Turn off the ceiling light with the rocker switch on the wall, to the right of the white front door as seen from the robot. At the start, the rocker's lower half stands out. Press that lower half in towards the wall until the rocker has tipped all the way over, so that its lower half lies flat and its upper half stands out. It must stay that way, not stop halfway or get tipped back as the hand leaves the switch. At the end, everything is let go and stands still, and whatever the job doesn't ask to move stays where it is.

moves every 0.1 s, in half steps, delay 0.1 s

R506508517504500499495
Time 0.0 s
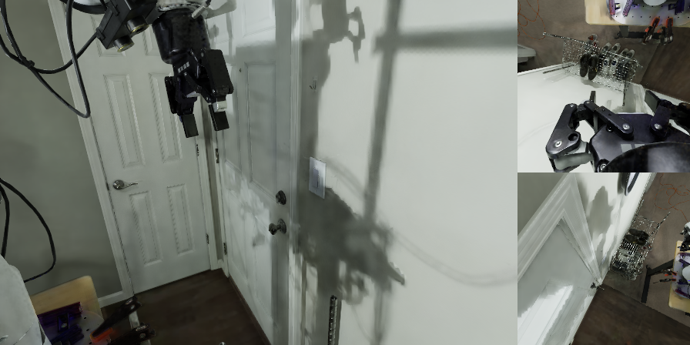C520 R480526356519596482436526572088e368465301

R513516531506498498495
R525532565511498494486
R532544593517498494491
R541560623521498493479
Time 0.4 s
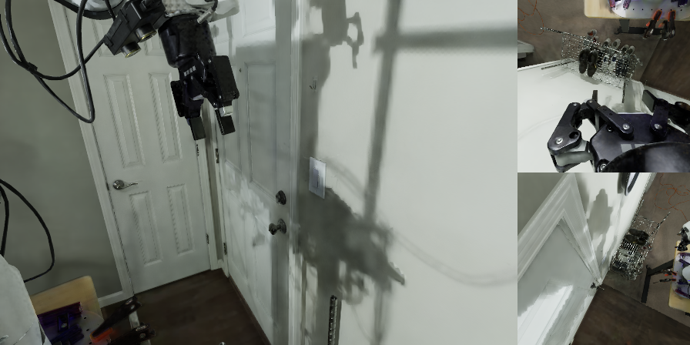C520 R483528360522596486435526572077e370464302

R549570642525496491488
R554574651525496491476
R558578654526498491485
R558578654526498491474
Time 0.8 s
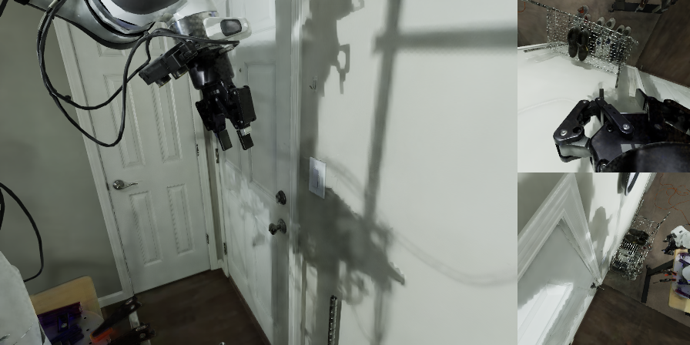C520 R491537380529596498434521572057e379460308

R560578655526498491482
R561578652527498493476
R562576654527498493486
R567574657527498493474
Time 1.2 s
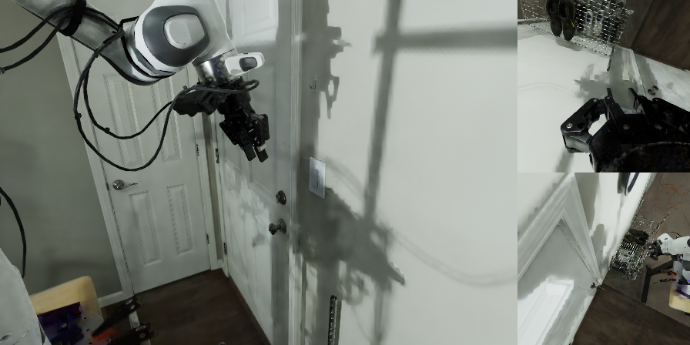C520 R500549402536593512433516573030e393456318

R572572659527496493483
R577574660526496491479
R583576660526496491485
R587580658524496490493
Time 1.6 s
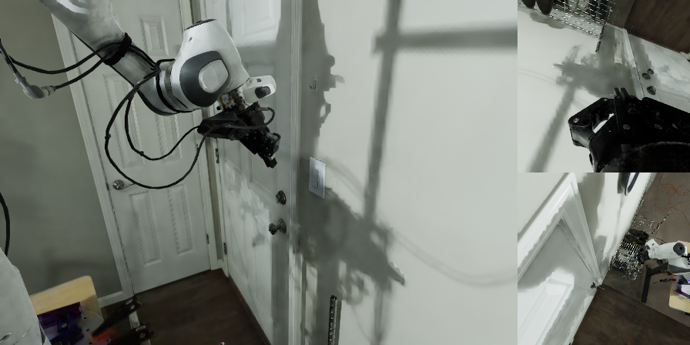C520 R508560423540588527432509572004e409456332

R590582657524496490500
R591580646524496490500
R591576635524498490500
R587566612520498491500
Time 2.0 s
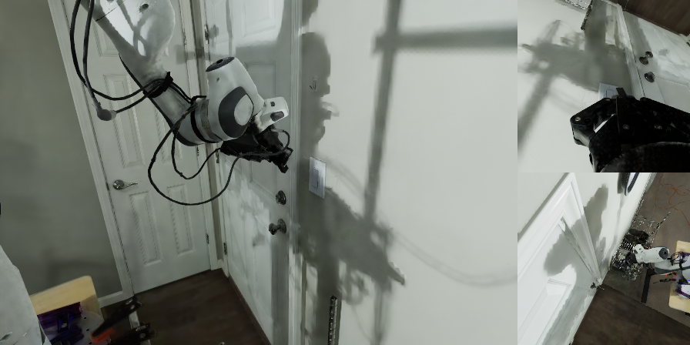C520 R518571444544581539430503571000e427463346

R580556595516498490500
R567540570512498492500
R556526552508500493500
R539512533504500494500
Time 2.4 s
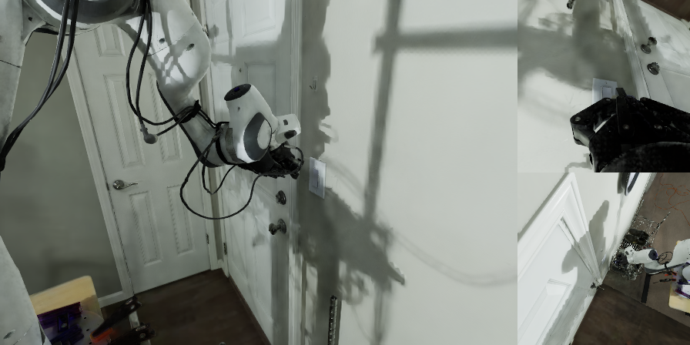C520 R527581455545576546429500571000e438473357

R527500522
R518494515
R512492511
R511494507
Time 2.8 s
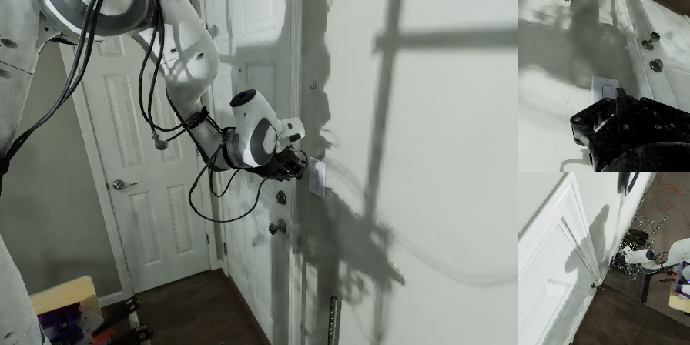C520 R530582458546575547429499570000e441476360

R510496505
R508498506
R506500504
R503502503
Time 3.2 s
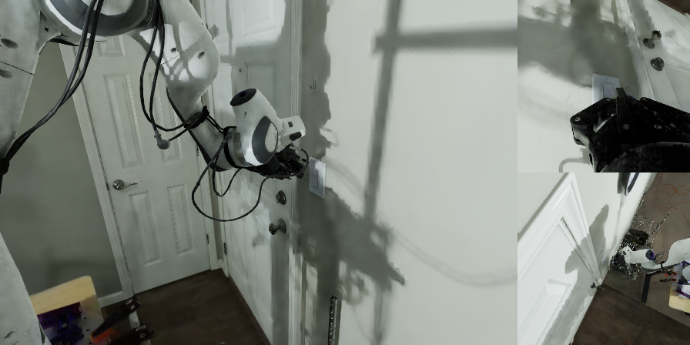C520 R531581459547574547429500570000e441476360

hold
hold
hold
hold
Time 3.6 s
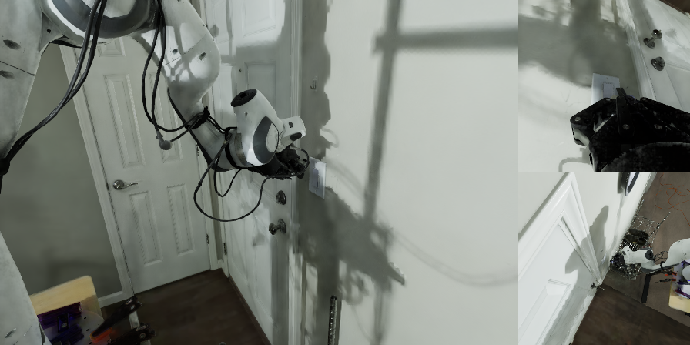C520 R532582459547574547429500571000e441476361

hold
R502504499
R504510501
R507512502
R510516503
R510518505
R510516505
R511516507
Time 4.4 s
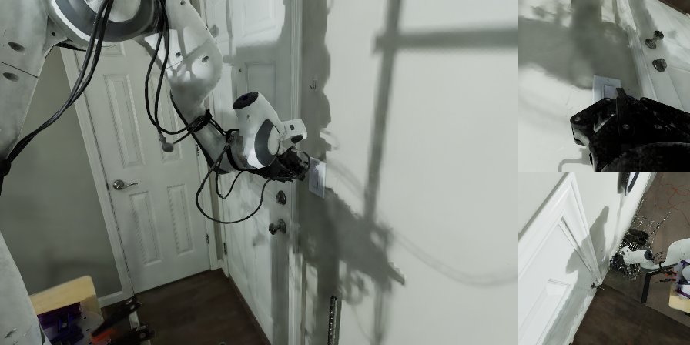C520 R533584459547575547429500571000e442478361

R511516507
R511514507
R511514507
R511514507
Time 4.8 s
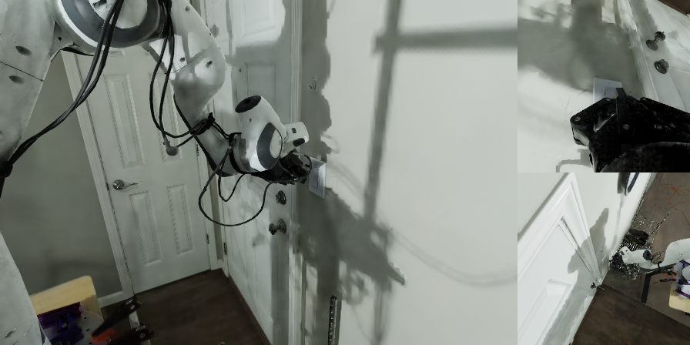C520 R534587460547575546429500571000e443479363

R511512507
R511512509
R513514508
R513512508
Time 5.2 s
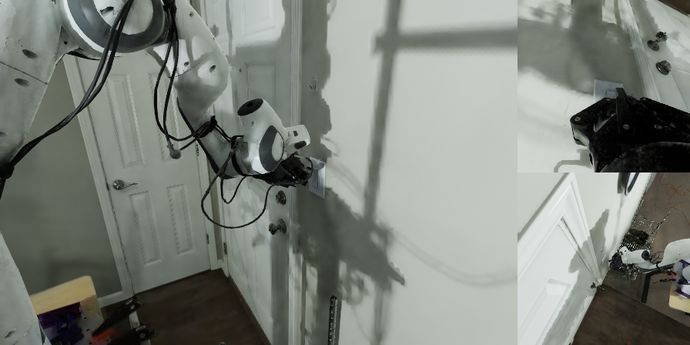C520 R535588460547575546430501571000e444481364

R514512510
R516512509
R515510507
R518510509
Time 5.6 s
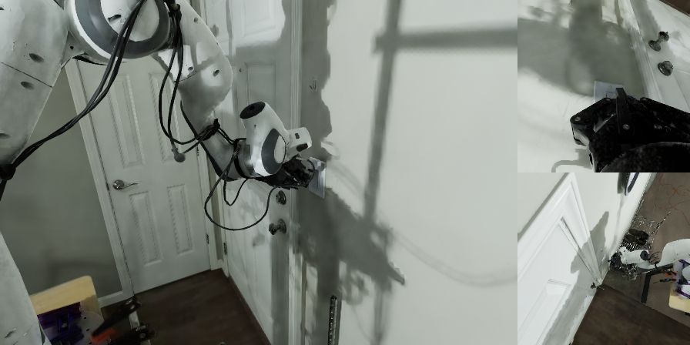C520 R536590461547575546430501571000e446483365

R520510508
R520508508
R520508508
R520506510
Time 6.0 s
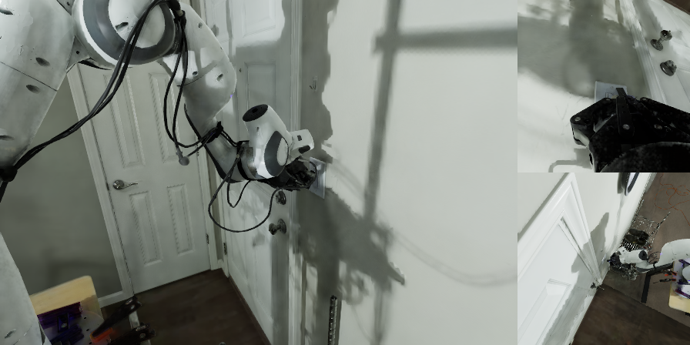C520 R538592462547575546430501571000e447485366

R518504511
R518502511
R519502512
R514500510
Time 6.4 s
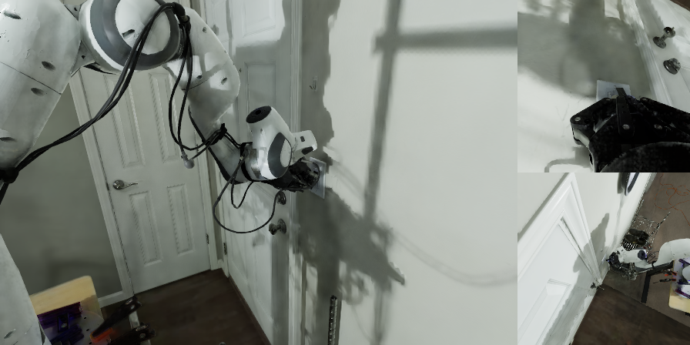C520 R541592463548575546430500572000e449486366

R514502510
R515502507
R511502507
R515500507
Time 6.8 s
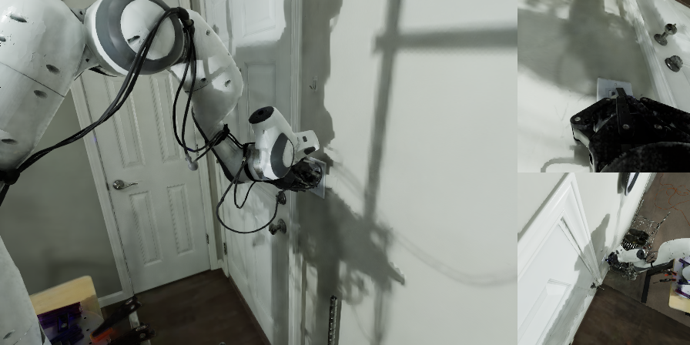C520 R542592464548574547430500572000e450488366

R518502509
R518500509
R525498510
R530498513
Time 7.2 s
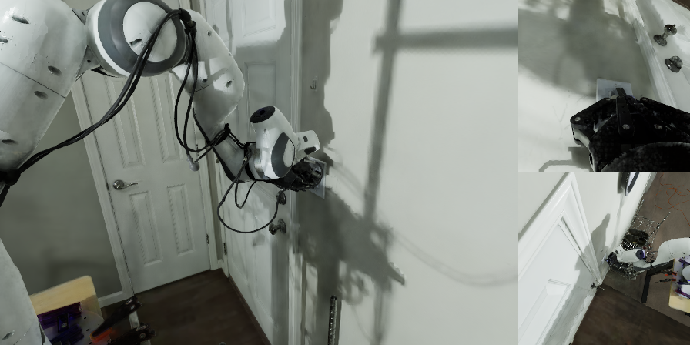C520 R542593465547575546430500572000e450488366

R529496511
R536496513
R541494515
R500500500500500500500
